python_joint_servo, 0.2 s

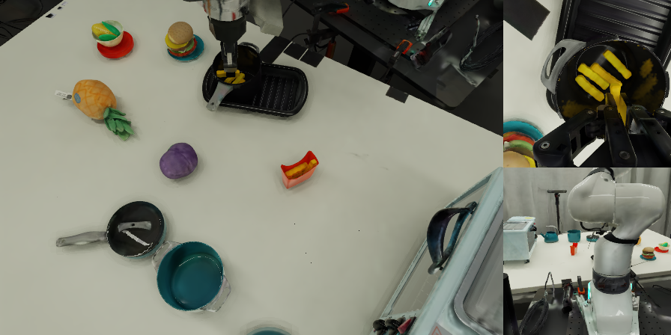R joints -5 25 -5 -124 3 151 26, 558 -108 78, 1 -2 -100, 62 78 -1, 10. Camera 890 335 665, -30 -34 -89, -74 68 -1
arm.servo_j([-0.094, 0.440, -0.089, -2.167, 0.051, 2.631, 0.457])
arm.gripper.move(0.010)

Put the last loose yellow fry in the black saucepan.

arm.servo_j([-0.100, 0.441, -0.080, -2.201, 0.074, 2.654, 0.464])
arm.gripper.move(0.000)
